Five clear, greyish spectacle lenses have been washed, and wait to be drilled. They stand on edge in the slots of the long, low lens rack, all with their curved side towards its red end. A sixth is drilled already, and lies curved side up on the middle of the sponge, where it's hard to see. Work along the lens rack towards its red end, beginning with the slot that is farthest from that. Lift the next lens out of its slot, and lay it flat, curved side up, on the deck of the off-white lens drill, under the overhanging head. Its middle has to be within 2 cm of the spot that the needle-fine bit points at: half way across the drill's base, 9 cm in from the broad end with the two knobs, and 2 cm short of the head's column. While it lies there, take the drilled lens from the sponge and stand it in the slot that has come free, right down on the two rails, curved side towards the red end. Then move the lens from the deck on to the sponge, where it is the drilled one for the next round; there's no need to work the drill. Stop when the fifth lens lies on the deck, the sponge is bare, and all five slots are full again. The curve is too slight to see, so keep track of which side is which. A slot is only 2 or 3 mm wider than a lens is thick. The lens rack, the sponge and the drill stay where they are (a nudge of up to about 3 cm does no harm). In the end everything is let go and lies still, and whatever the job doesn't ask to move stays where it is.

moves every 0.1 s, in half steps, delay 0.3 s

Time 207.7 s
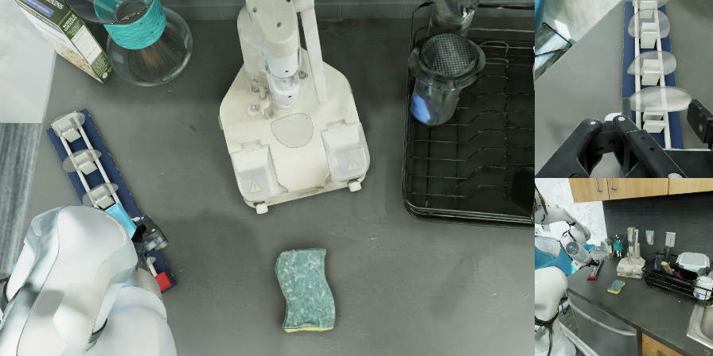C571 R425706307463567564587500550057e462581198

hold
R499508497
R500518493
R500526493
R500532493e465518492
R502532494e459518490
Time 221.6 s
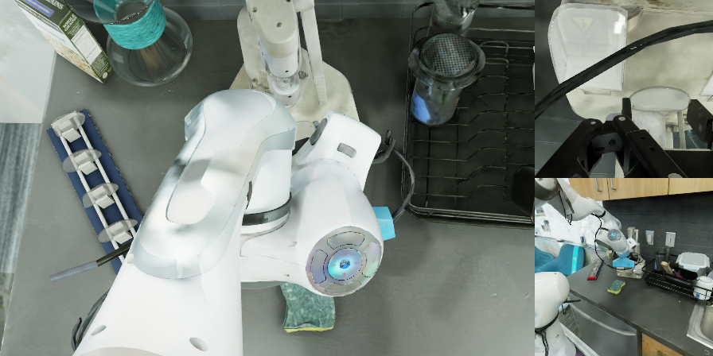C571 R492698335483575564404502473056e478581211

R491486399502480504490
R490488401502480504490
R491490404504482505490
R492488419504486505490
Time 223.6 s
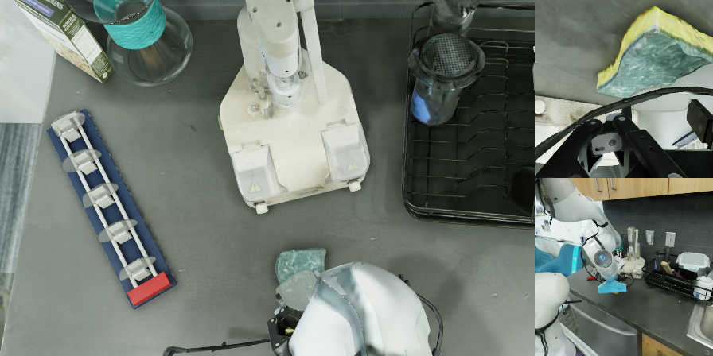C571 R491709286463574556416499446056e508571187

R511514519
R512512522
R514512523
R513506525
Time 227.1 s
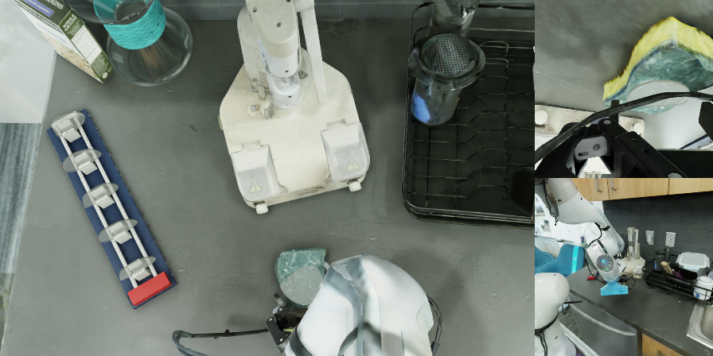C571 R492713289464574557415500447082e502571192

R489432495491506513500
R468434494485512526500
R449446494480516535500
R440466490475520539500
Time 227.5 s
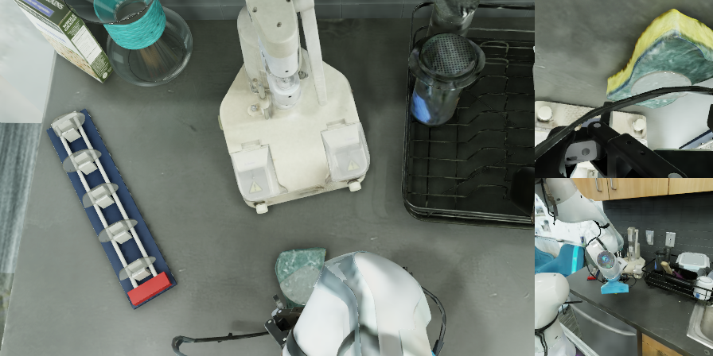C571 R493709289464575555415497448087e506571188

R440484490469520537500
R442496491468522534500
R442500494466524535500
R443502497467524533500
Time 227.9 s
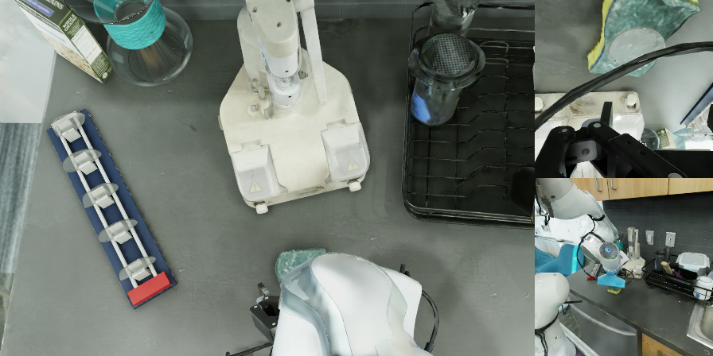C571 R486700290455573552412475459087e512571182

R444502498465526532500
R447500501466528531500
R447500504464528529500
R446500506466528528500
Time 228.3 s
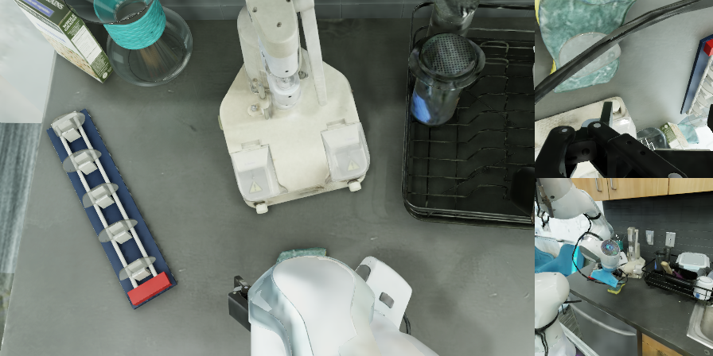C571 R479699289448572547415453477087e513571181

R447502509466530528500
R449506510465530525500
R449508510463532524500
R450510511464534522500
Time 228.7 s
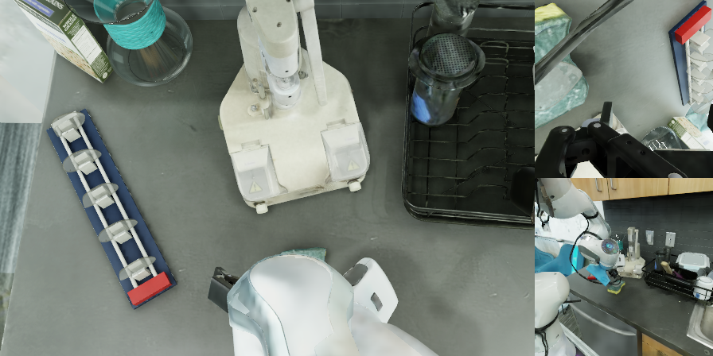C571 R472698289443570544422437500087e513571181

R449514513464534522500
R451516514465536521500
R451518516465538521500
R451520516465538521500
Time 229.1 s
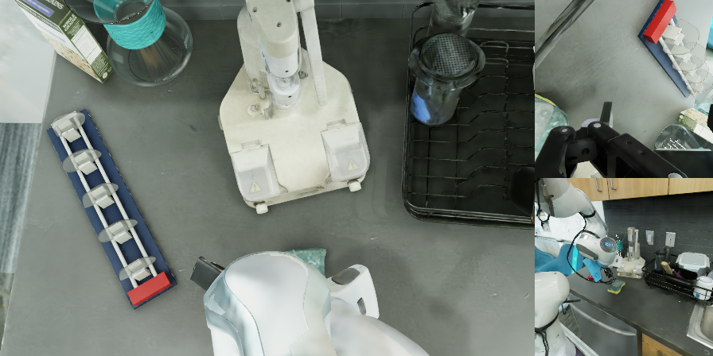C571 R465696289440568542434428523087e512571182

R451520516465540521500
R454522516465540518500
R454522516465540518500
R456522517466542516500
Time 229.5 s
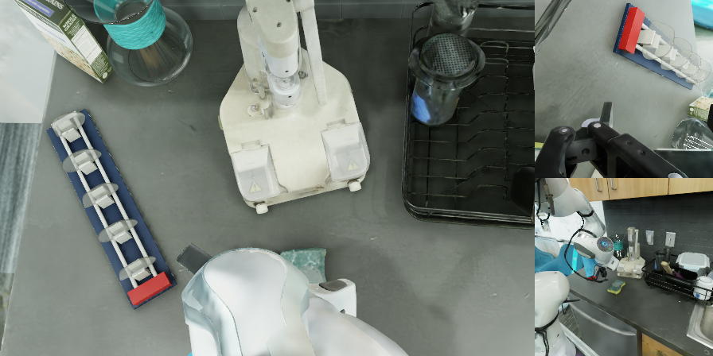C571 R459695289439567542452426546087e510571183

R458522518469542516500
R459524516469544516500
R459524516469544516500
R459526516469544516500
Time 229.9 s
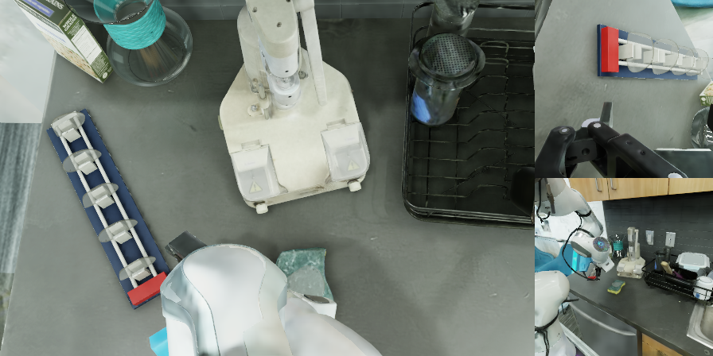C571 R453694290438565544473430566087e507571185

R459526516469544516500
R459526516471544515500
R459528516471544515500
R460528515471544515500
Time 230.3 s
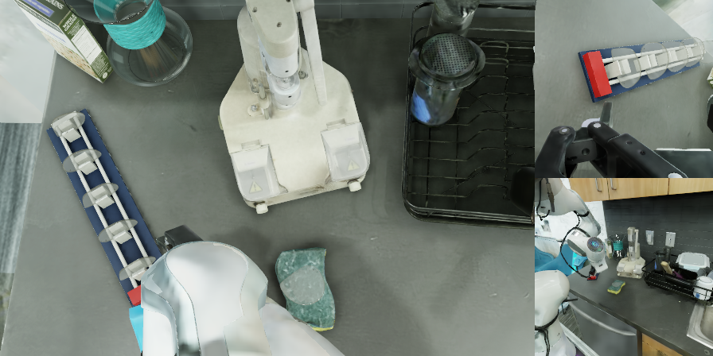C571 R448694291440565547497439579087e504571187

R460530515471546515500
R460530515471546515500
R460532515473546516500
R460534515473546516500
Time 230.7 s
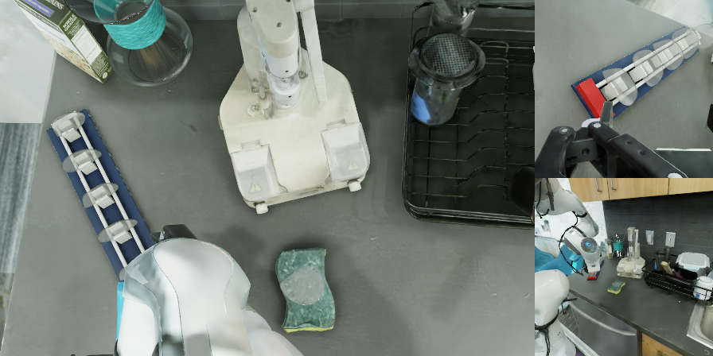C571 R443694291443564551522452585087e501571188

R460536515474546514500
R463538514474546514500
R463542514476546515500
R468546513476546515500
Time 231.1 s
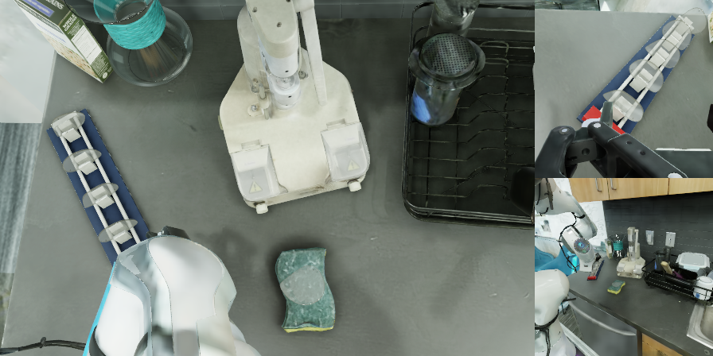C571 R438694292447564556547467582087e496571190

R474552512479544515500
R482554510481540511500
R487554509482536510500
R490556508485532509500
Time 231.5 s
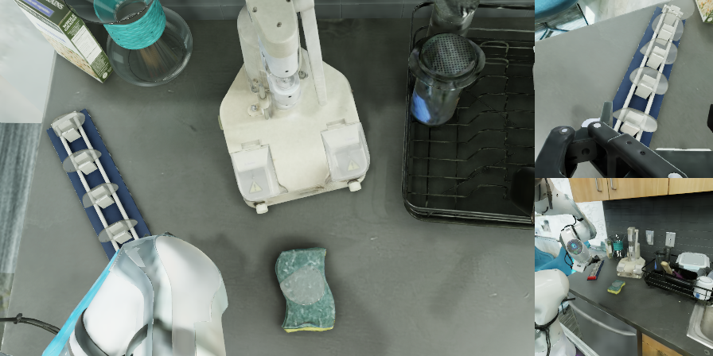C571 R434696293453564560568483572087e491571192

R490558508485532509500
R488564507487528509500
R487566509491524506500
R488564511496520502500
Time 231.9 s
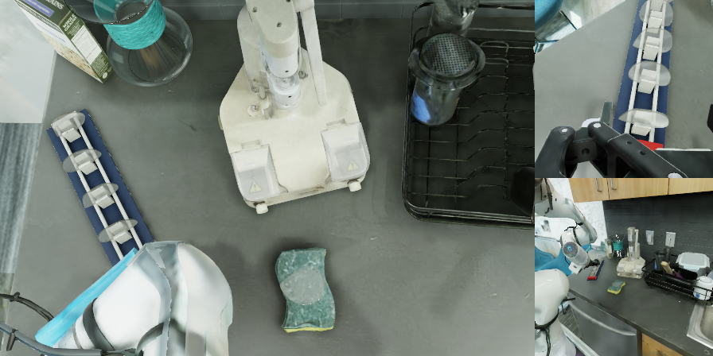C571 R434700293458565563580494560087e486572194

R490552512499514497500
R493544515502508494500
R500536519504504493500
R503530521506504494500
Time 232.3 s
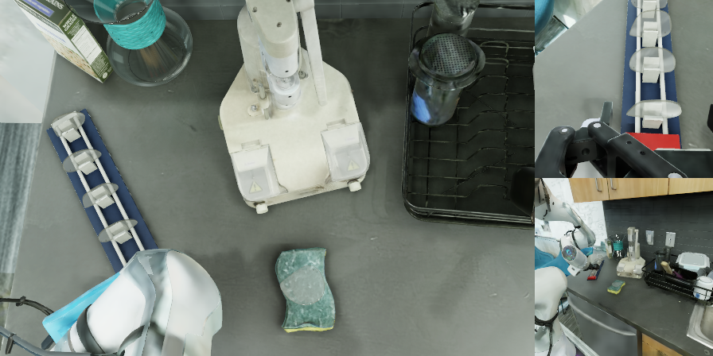C571 R433706292460567563586503552087e479574194

R501526520506502494500e422526485
R500528519506502494500e416528482
R499530516504500493500
R498530511505498492500
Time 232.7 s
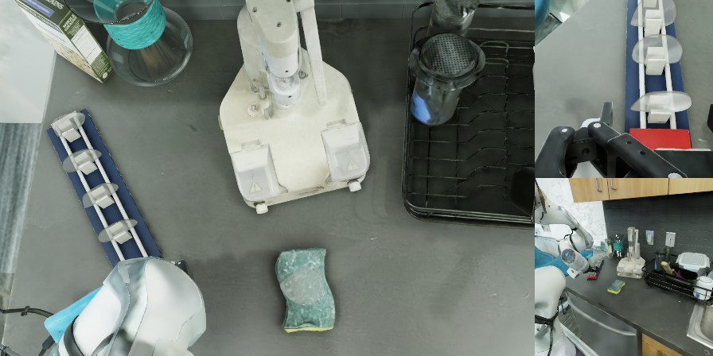C571 R433710292461567563587503550087e472576194

R500524512505496492500e433526486
R501516513504496493500
R501512513504496493500
R500510512504496493500
